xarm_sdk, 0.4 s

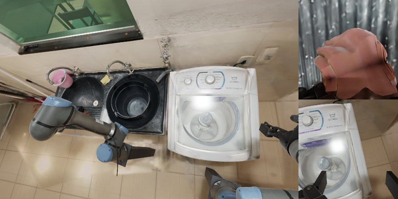R 369 -434 437, 50 2 -87, 0 -100 -2, 87. L 167 866 -26, -19 -4 -98, -95 -23 19, 72. Camera 192 -156 1120, 23 35 -91, 30 -91 -28
right.set_servo_cartesian([369.2, -433.6, 437.4, -178.4, -30.0, -0.8])
right.set_gripper_position(845)
left.set_servo_cartesian([166.5, 866.5, -26.0, 168.8, 0.5, -76.7])
left.set_gripper_position(697)

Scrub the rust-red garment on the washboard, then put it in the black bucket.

right.set_servo_cartesian([369.2, -433.6, 437.5, -178.4, -30.1, -0.8])
right.set_gripper_position(850)
left.set_servo_cartesian([182.8, 868.0, -32.6, 169.0, 0.0, -76.8])
left.set_gripper_position(315)
